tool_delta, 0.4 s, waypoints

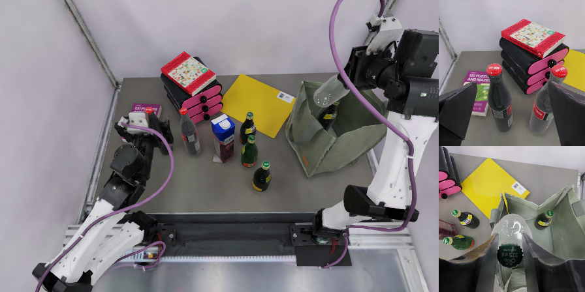R 321 507 502, -20 46 87, 98 4 20, 30. L -230 633 453, 0 -6 100, 100 0 0, 85. Camera 959, -3 87 49, 100 4 0

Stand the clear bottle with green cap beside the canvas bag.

R557431475499523496470 L500500500500500500501
